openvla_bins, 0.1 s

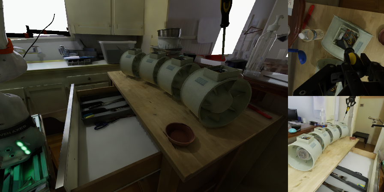R 226 -264 305, 30 81 50, -76 52 -39, 25. Camera 321, 3 -89 -45

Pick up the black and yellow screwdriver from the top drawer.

131 131 129 128 128 128 0
